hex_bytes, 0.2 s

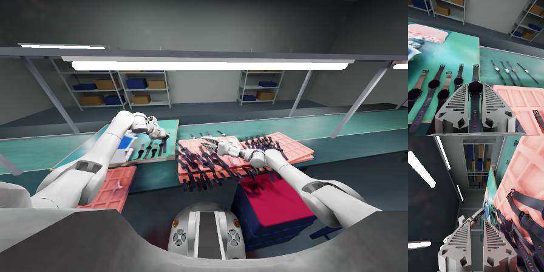R -3 434 603, -89 0 46, 0 100 0, 37. L -292 490 723, 5 72 69, 96 -22 16, 42. Base. Camera 669, 0 55 84, 100 -1 0

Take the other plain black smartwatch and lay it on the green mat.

8008017FB800800800ABA7A474393291680191EC0D800800800
